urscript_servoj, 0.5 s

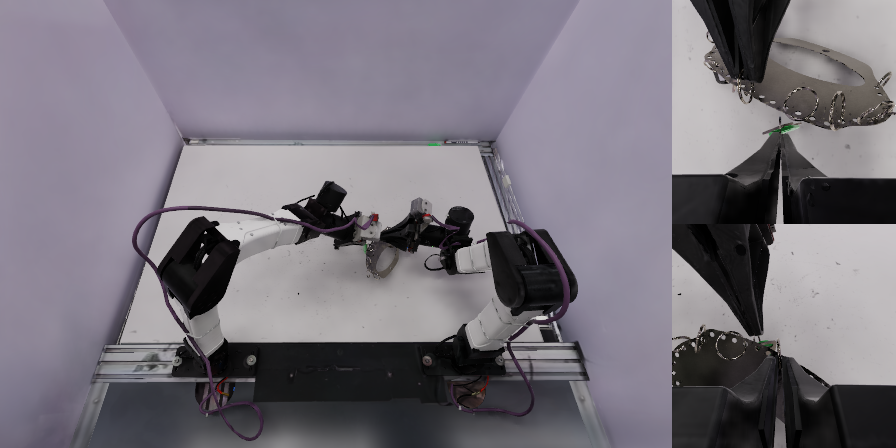R joints 3 99 27 59 -73 -10, 302 -125 110, 23 97 -7, 97 -23 -4, 2. L joints -42 107 70 -9 38 46, 289 -67 97, 0 -81 -58, -97 15 -20, 3. Camera -110 11 854, 52 -1 -86, -1 -100 0
servoj([0.0606, 1.7194, 0.4717, 1.0290, -1.2666, -0.1720]) # right
rq_move(250) # right
servoj([-0.7342, 1.8651, 1.2168, -0.1573, 0.6554, 0.8089]) # left
rq_move(246) # left

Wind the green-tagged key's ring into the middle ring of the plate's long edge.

servoj([0.0745, 1.7279, 0.4784, 1.0191, -1.2985, -0.1606]) # right
rq_move(255) # right
servoj([-0.7317, 1.8635, 1.2201, -0.1249, 0.6437, 0.8120]) # left
rq_move(255) # left
